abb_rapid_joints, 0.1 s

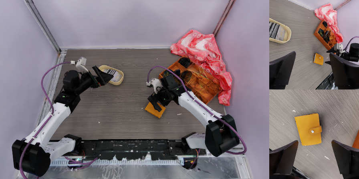R joints 25 76 50 -37 -12 -21, 246 -166 88, 32 37 -87, 75 -66 -1, 89. L joints -16 62 45 1 20 -39, 321 133 252, 78 -58 -25, -29 -67 68, 89. Camera -158 -29 966, 49 1 -87, -1 -100 -2
T_ROB_R: MoveAbsJ [24.9,75.5,50.1,-37.4,-11.8,-20.6], vmax, fine, tool0;
T_ROB_R: g_MoveTo 89.0;
T_ROB_L: MoveAbsJ [-15.7,61.7,45.3,1.1,20.2,-38.8], vmax, fine, tool0;
T_ROB_L: g_MoveTo 89.0;

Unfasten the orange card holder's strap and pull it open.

T_ROB_R: MoveAbsJ [26.6,77.1,48.7,-38.3,-10.8,-23.1], vmax, fine, tool0;
